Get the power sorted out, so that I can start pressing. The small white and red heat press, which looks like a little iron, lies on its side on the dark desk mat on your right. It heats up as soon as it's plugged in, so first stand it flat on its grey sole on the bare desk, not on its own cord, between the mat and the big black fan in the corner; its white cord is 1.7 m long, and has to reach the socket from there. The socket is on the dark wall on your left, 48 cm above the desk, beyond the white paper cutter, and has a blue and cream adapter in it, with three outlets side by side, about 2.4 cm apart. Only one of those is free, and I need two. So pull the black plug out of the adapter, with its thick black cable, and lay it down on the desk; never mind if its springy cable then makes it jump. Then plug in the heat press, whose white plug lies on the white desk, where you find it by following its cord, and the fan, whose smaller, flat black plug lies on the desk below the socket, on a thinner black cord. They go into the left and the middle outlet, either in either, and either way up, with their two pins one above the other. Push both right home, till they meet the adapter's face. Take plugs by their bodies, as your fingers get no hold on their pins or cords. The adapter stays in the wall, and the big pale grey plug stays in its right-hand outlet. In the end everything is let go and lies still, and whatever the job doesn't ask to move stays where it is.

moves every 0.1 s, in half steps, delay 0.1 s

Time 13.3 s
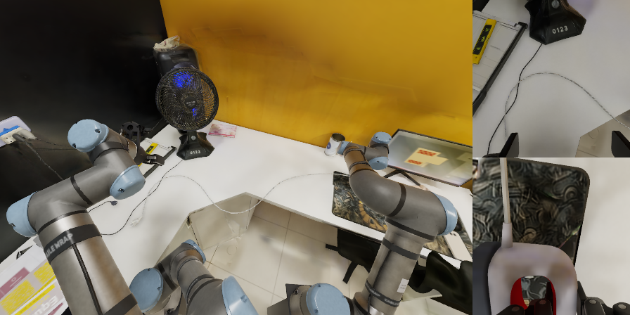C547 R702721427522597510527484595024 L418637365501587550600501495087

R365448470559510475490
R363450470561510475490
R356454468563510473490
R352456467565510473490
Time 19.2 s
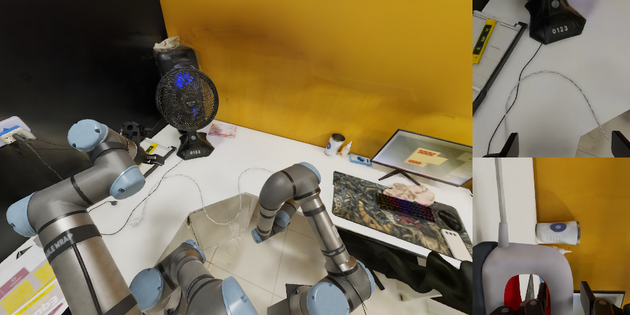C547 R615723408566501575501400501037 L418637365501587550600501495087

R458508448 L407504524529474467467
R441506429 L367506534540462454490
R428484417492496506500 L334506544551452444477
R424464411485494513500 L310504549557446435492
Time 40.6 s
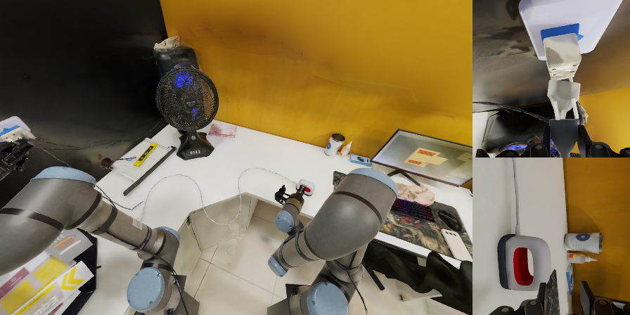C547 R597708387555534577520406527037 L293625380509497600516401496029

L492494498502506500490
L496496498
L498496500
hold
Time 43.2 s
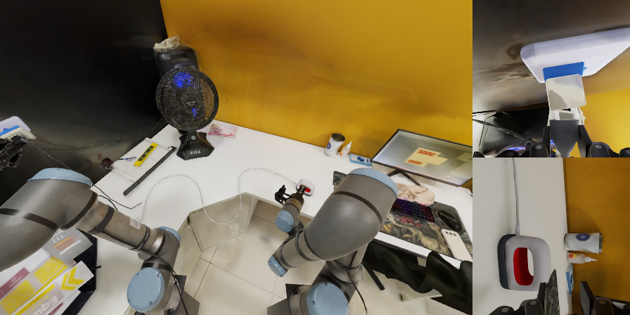C547 R597708387554534577520406527037 L285624383511497599515401495029

L488502507
L490500504504502504490
L492500504504502506490
L492500504504502506490
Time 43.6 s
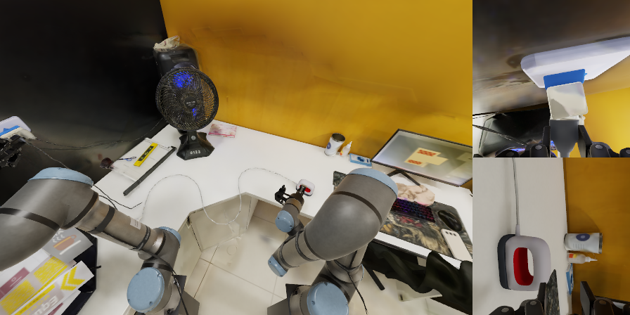C547 R597708387554534577520406527037 L284624384512496599516401494029

L492500502504500506490
L494498502
L496498502
L496498502502500500490
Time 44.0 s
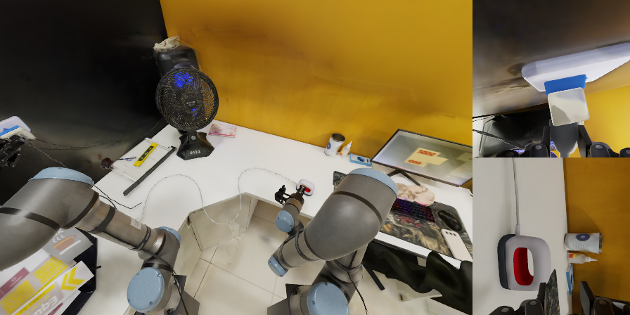C547 R597708387554534577520406527037 L283624384512494599518402492029

L496498502498502494490
L494498502494502490490
L492500502494504490490
L500500500500500500490
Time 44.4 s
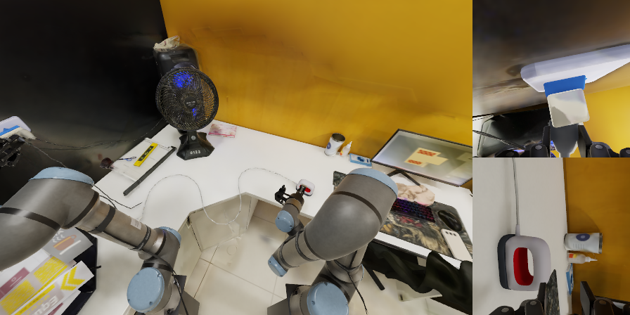C547 R597708387554534577520406527037 L282624385513494599516402492029

L500500500500500500490
hold
hold
hold
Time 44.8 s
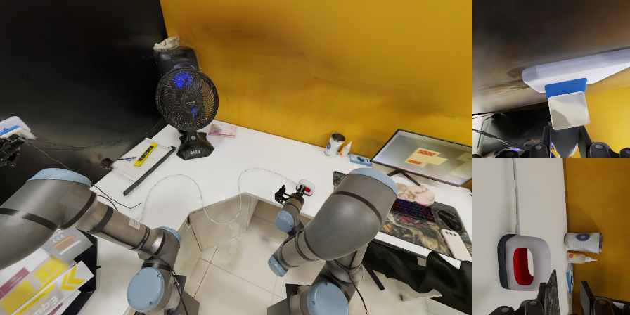C547 R597708387554534577520406527037 L282624385513495599516401493029

hold
hold
L500500500500500500516
L500500500500500500516
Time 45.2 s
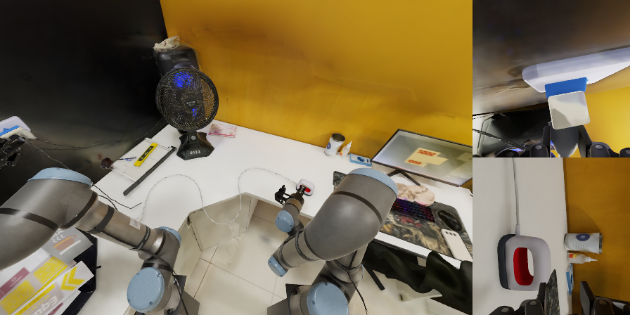C547 R597708387554534577520406527037 L282624385513495599516402493029

L500500500500500500516
L500500500500500500516
L500500500500500500515
hold
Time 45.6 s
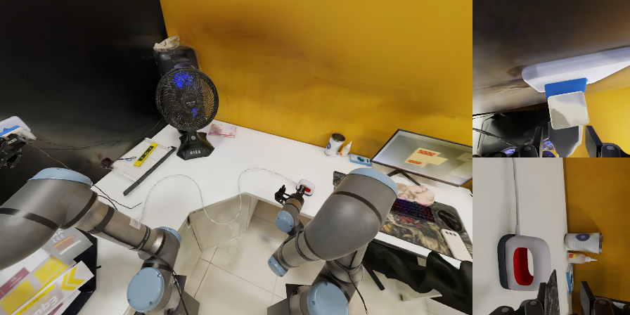C547 R597708387554534577520406527037 L282624385513495599516402493044

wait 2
L503500482502498500500
L506502462504496500500
L536502448498488502500
L563502441494482504500
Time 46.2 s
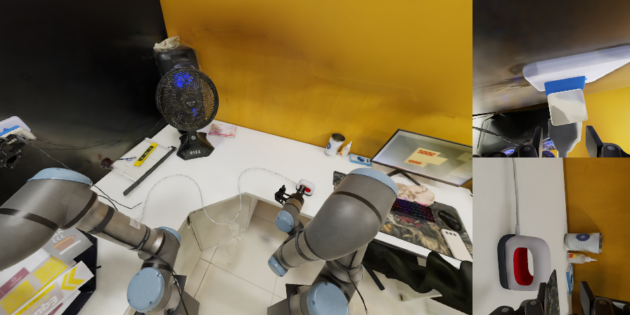C547 R597708387554534577520406527037 L283624382512494599516402492045

L602502451482474509500
L631504464472470511500
L651506477464466512500
L663510485460464512500
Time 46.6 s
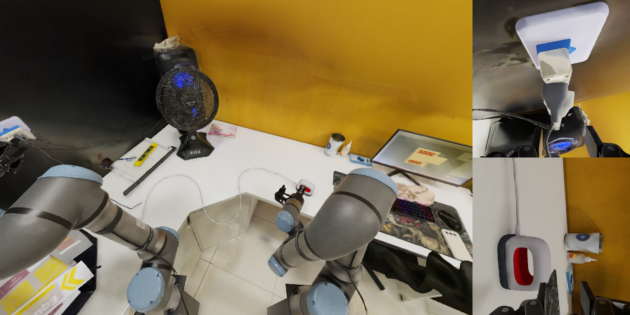C547 R597708387554534577520406527037 L293623377503500600519402500045

L666520486456458510509
L666530488456454508509
L660552487456440508509
L651572485458430510509
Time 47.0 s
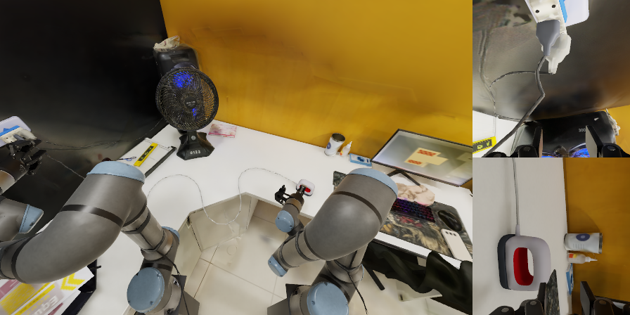C547 R597708387554534577520406527037 L313625376486518597522405520047

L637600482450424506500
L625620478444422503500
L617636475438424497500
L613646473432424493500
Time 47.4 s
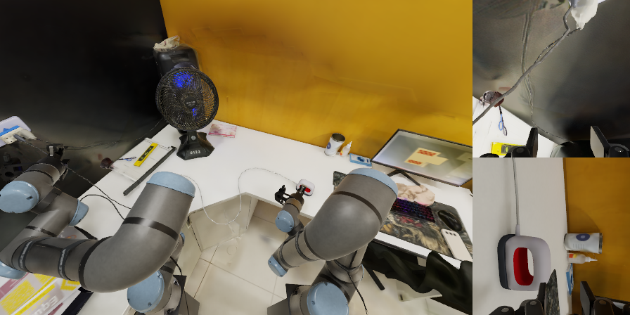C547 R597708387554534577520406528037 L332638375454539580512414549053

L611656469428426491500
L611664465425428489500
L608670461425430489500
L608674459425432489500
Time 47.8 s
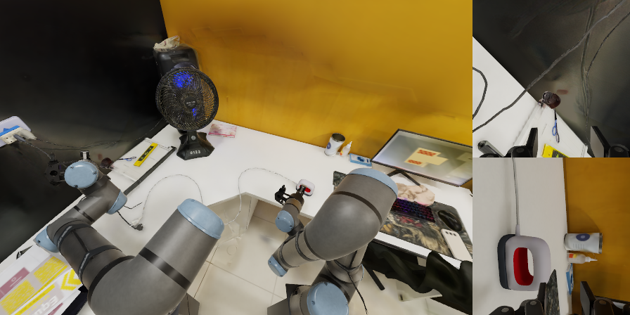C547 R597708387554534577520406528037 L344658372438561549489431572053

L604676457428434491500
L600674457430436493500
L594672458432440493500
L590674458434442493500
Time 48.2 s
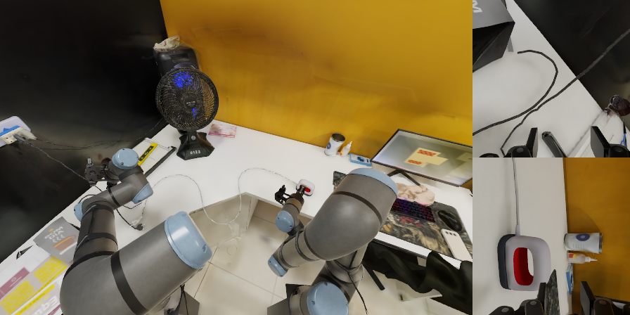C547 R597708387554534577520406528037 L355678367434574514466454582053

L588674458436444493500
L584676456438446493500
L582672456440448493500
L580670456442450493500
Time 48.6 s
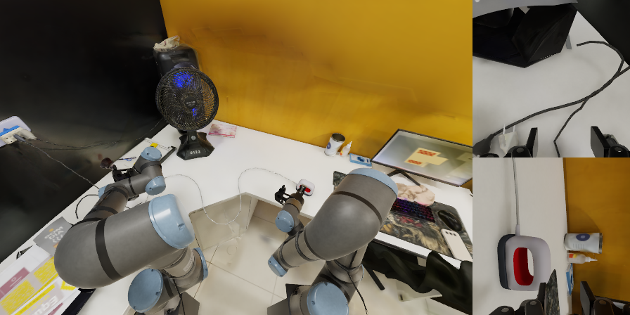C547 R597708387554534577520406528037 L366699362438575478444478580053

L566644463452458494500
L557620469460464496500
L537580478472476497500
L523550487482486499500
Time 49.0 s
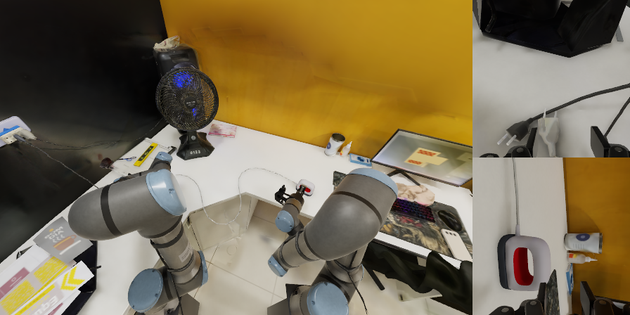C547 R597708387554534577520406528037 L375719357448569450428497570053

L514526491490492498500
L508514496494496500500
L504506498
L502504500
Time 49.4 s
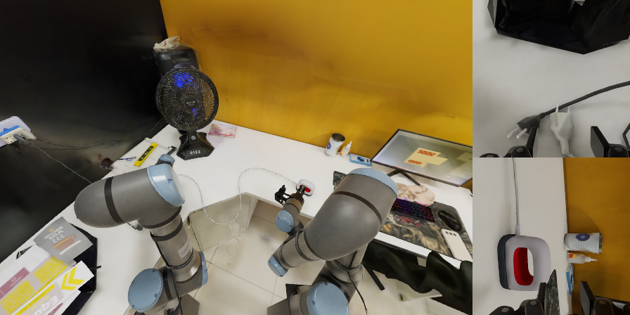C547 R597708387555534577520406528037 L376722356450567445426499567053

hold
hold
hold
hold
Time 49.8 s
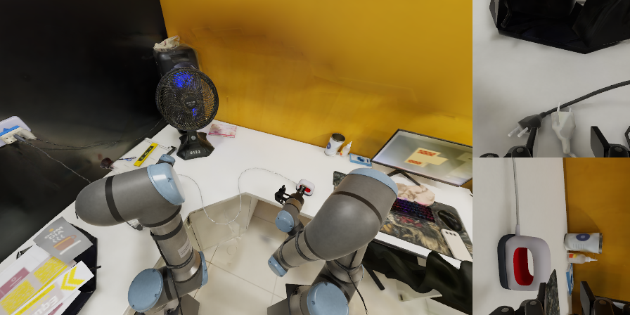C547 R597708387555534577520406528037 L376722356450566445426500567053

hold
L490516492500498500493
L479534487500494500493
L465564474500488498493
L452590464500484498490
L456592464500486498500
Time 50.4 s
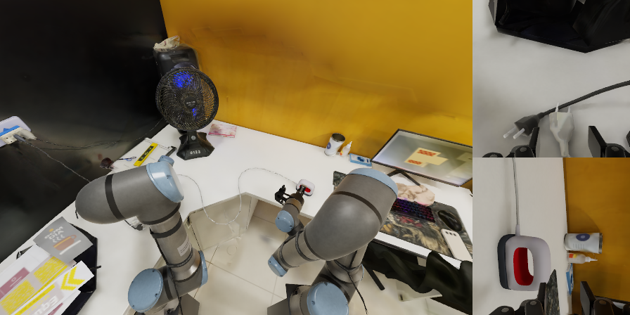C547 R597708387555534577520406528037 L374726355451567444425500566048

L464586466500490500500
L475568473500494500500
L483552479
L489534484
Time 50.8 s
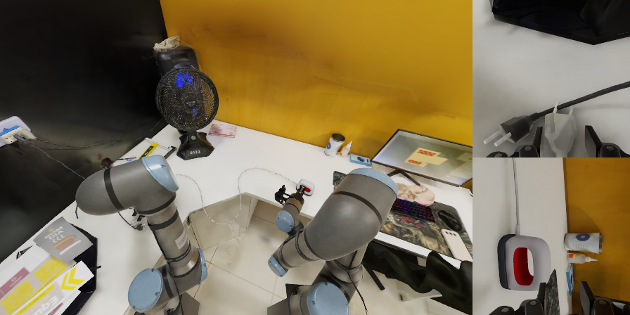C547 R597708387555534577520406528037 L370736352454567442422500562043

L494520490
L498512492
L498506496
L500504496500500500460
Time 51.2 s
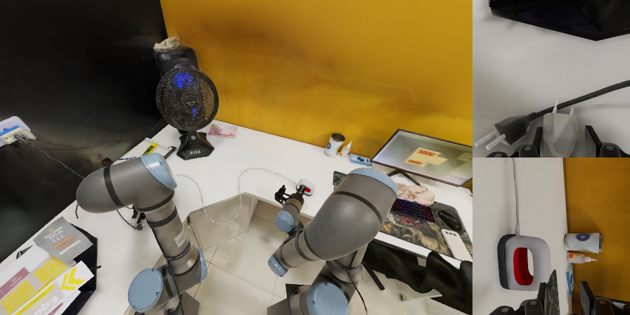C547 R597708387555534577520406528037 L368739350454567442421500562043

L500502496500500500460
L500502496500500500460
hold
L500500500500500500466
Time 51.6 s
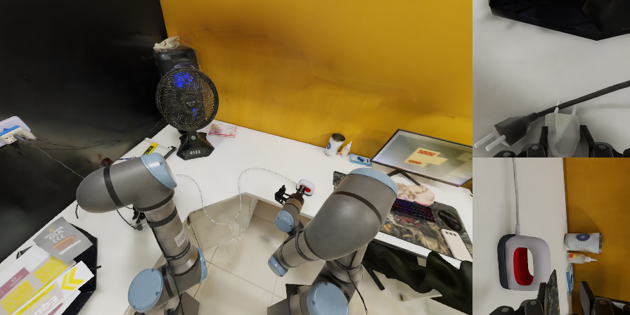C547 R597708387555534577520406528037 L368739350454567442421500562029

L500500500500500500470
L502500500500500498470
L502500500500500498470
L511482512
L519462523
L520426535510502502490
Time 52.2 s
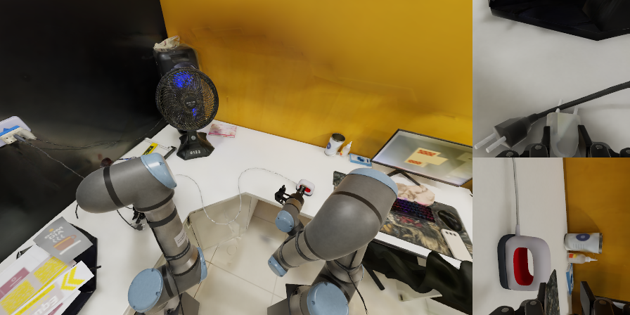C547 R597708387555534577520406528037 L369739350454567441421500562029

L518392547520506503490
L498360542538512506490
L482336535554518508490
L463318526568524509490
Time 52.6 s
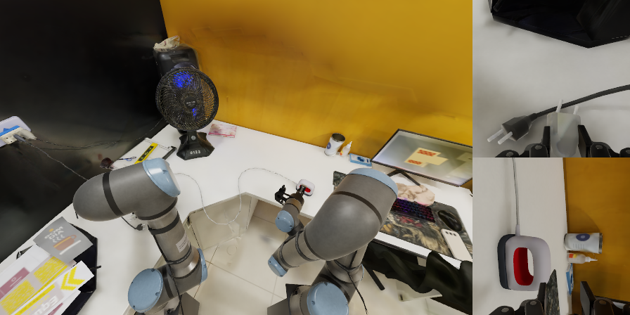C547 R597708387555534577520406528037 L370728354452570447423495563029

L453308518577528511490
L445302517583530512490
L441298515585530514490
L433296515587530514490
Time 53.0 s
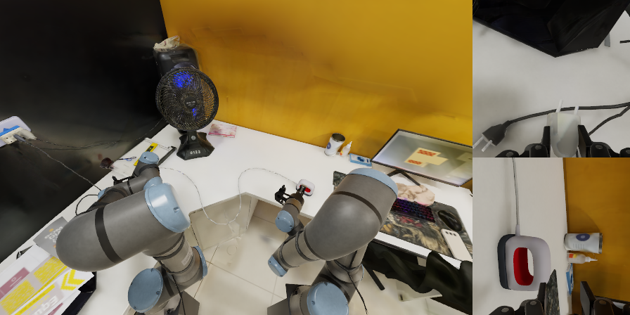C547 R597708387555534577520406527037 L364703357445581480431469566029

L427296515587530514490
L417298516589532516490
L409300516589532516490
L399304517589532516490
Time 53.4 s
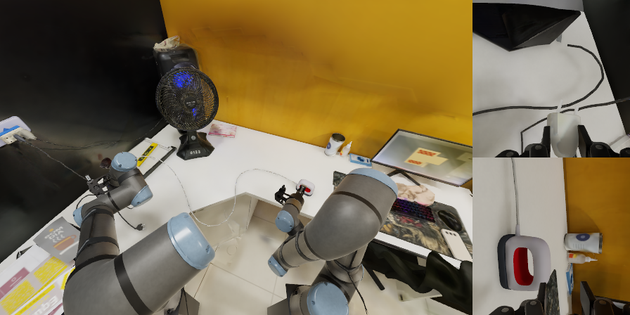C547 R597708387555534577520406527037 L356683359442580513439446558029

L391308517589532518490
L381314517587532518490
L375320516587532518490
L367326516585530516490
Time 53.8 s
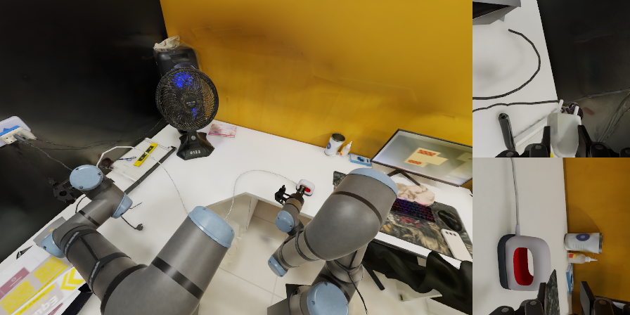C547 R597708387555534577520406527037 L343661362442565548449424541029

L361330514585530516490
L354334513585530514490
L352340513585530514490
L351354517579528512490
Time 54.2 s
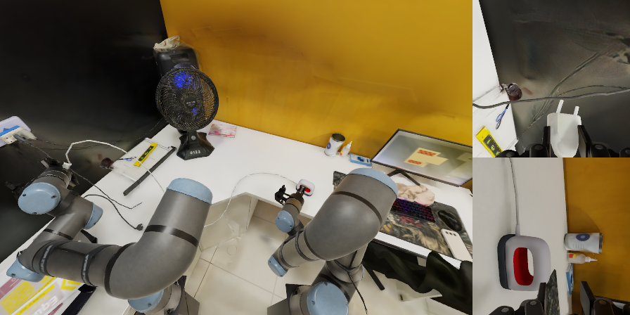C547 R597708387555534577520406527037 L326641364446539574458411516029

L351370523571528511490
L354406537554522510490
L356438549538518506490
L372466552524512503490
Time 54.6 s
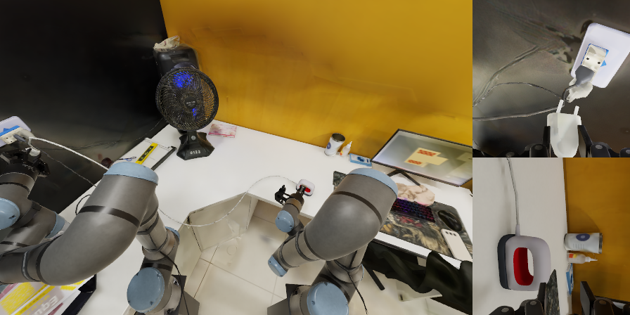C547 R597708387555534577520406527037 L307624367453512587463407492029

L388486555514506501490
L424494543508504502490
L451496530
L473498517
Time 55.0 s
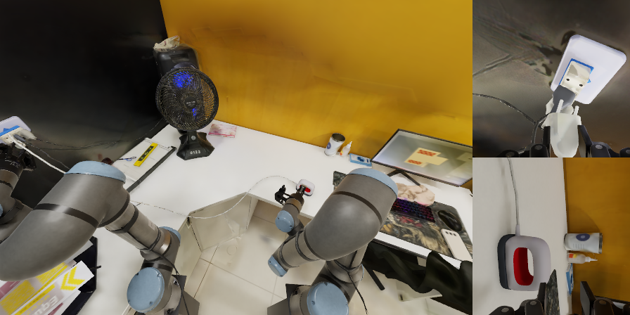C547 R597708387555534577520406527037 L292622373456504590464408486029

L488496511
L494496506
L498496504
L500496502
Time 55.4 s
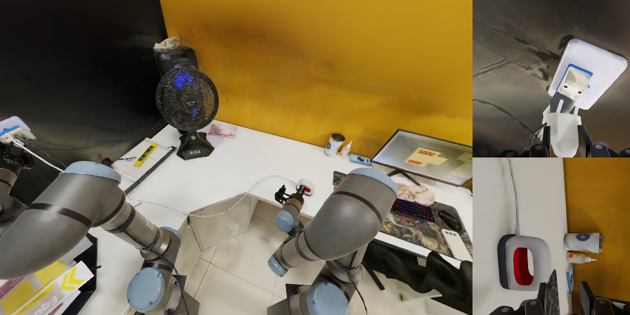C547 R597708387555534577520406527037 L291622374456504590464408486029

hold
hold
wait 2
L496502502498502498490
L490502504496504498490
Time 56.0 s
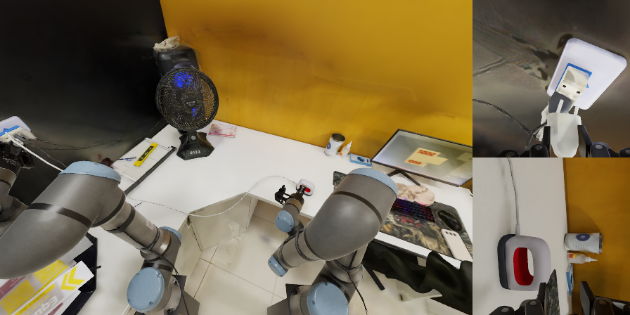C547 R597708387555534577520406527037 L291622375456503590464408486029

L486500507494506500490
L482500507494506500490
L478502507494508500490
L476502507494508498490
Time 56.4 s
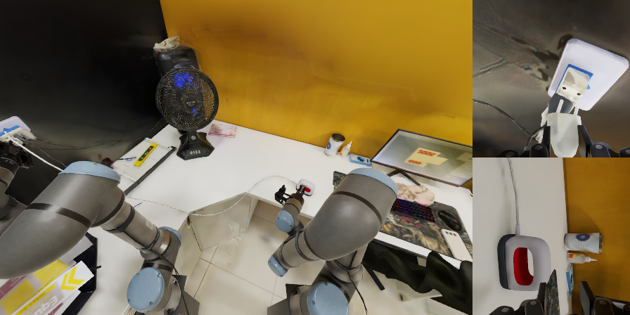C547 R597708387555534577520406527037 L289621375458505591463408488029

L478502507496506498490
L478502507
L480502507
L482502507
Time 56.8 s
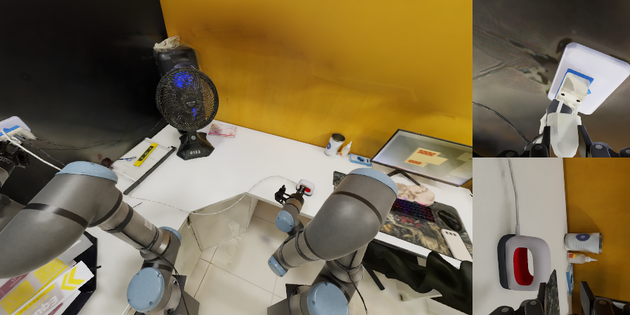C547 R597708387555534577520406527037 L287621376461507592462408491029

L484502507
L484502507
L484502507
L484502507
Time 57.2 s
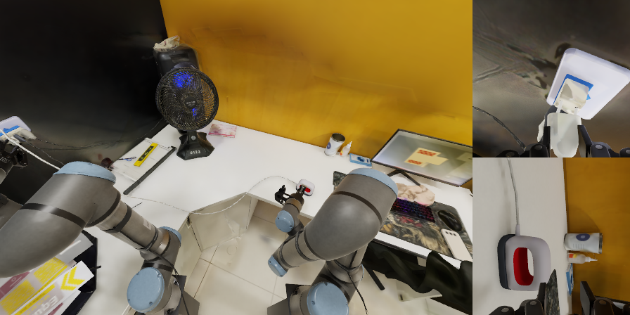C547 R597708387555534577520406527037 L285622377461508592462408491029

L482502505500498500490
L482502505502496498490
L482502505508494496490
L482502505512494493490
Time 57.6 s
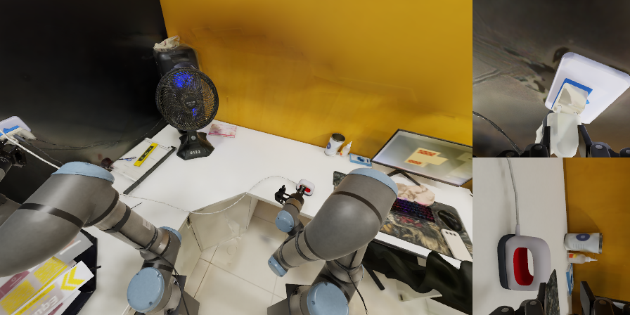C547 R597708387555534577520406527037 L283622378460507592462408491029

L486502503510498494490
L488502503504502494490
L490502500496506496490
L492502500494508500490
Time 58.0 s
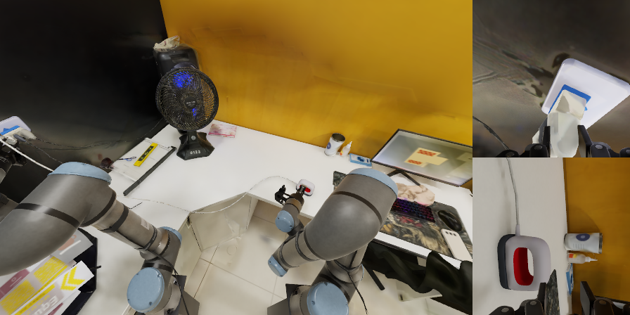C547 R597708387555534577520406527037 L281622378459505591460409487029

L492502500494506502490
L492502500498502504490
L492502498502500504490
L500500500500500500490
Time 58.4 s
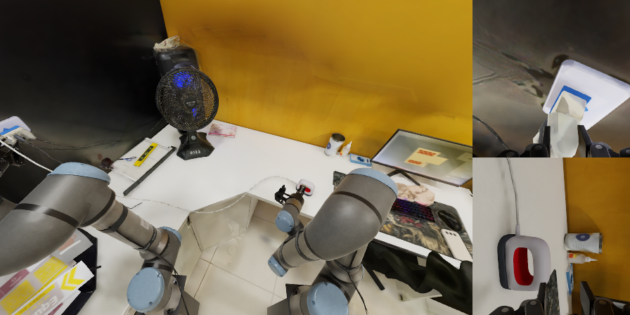C547 R597708387555534577520406527037 L281622378462507592460409490029

hold
L502500498
L504500498
L502500498
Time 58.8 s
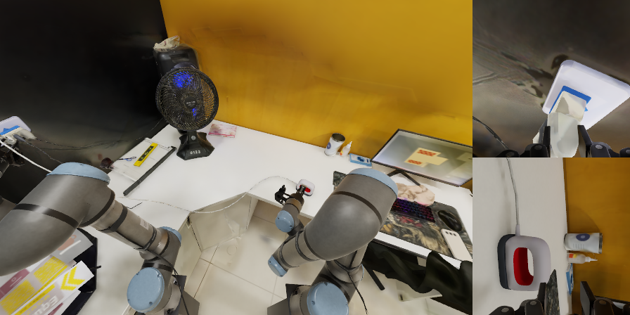C547 R597708387555534577520406527037 L281622378462507592460409490029

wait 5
L498500498
L496500500
L494500500
L494500502500502502490
L492500502
L492500504
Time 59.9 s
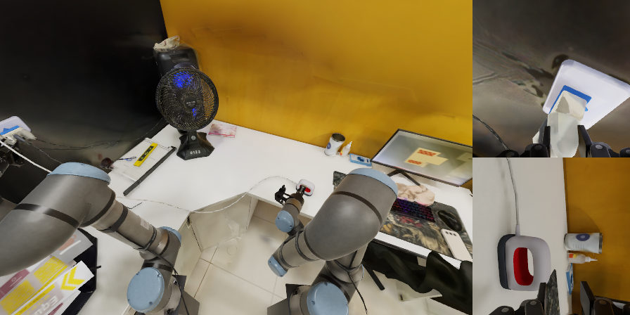C547 R597708387555534577520406527037 L281622378462507592460409490029

L492500504
L492500504500502500490
L500500500
hold
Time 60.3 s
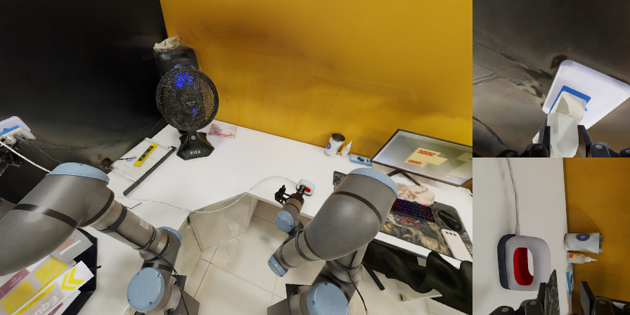C547 R597708387555534577520406527037 L280622378463507593460409491029

L508500494
L515500485
L515500485
L512500489
